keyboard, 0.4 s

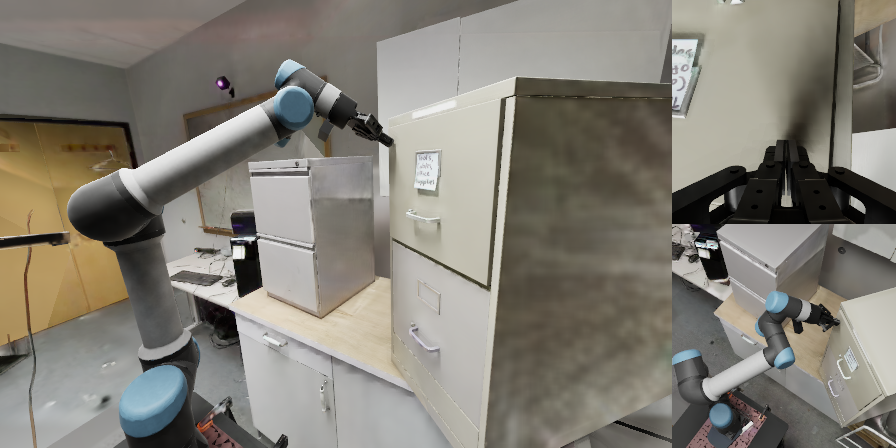R 131 -42 731, 83 56 3, -12 12 98, 1. Camera 669, -1 23 97, 100 6 0

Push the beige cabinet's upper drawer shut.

> d4 w1 x1
